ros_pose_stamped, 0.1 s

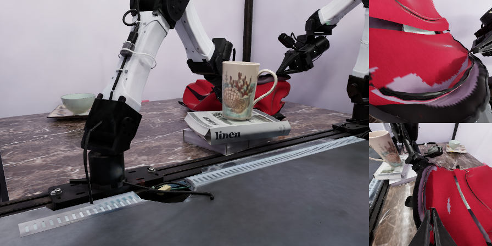R 253 -306 155, 16 86 -49, 98 -19 -1, 8. L 258 -140 83, 25 -83 -49, -57 -54 62, 0. Camera -552 563 269, 83 -49 -25, -51 -86 -1
right_pose: {position: {x: 0.2534, y: -0.3056, z: 0.1554}, orientation: {x: -0.667, y: -0.548, z: -0.386, w: 0.326}}
right_gripper: {position: 0.0078}
left_pose: {position: {x: 0.2580, y: -0.1399, z: 0.0827}, orientation: {x: 0.839, y: -0.210, z: 0.256, w: 0.432}}
left_gripper: {position: 0.0000}

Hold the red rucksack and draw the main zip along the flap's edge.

right_pose: {position: {x: 0.2546, y: -0.3055, z: 0.1537}, orientation: {x: -0.665, y: -0.551, z: -0.388, w: 0.322}}
right_gripper: {position: 0.0002}
left_pose: {position: {x: 0.2589, y: -0.1384, z: 0.0810}, orientation: {x: 0.840, y: -0.211, z: 0.254, w: 0.431}}
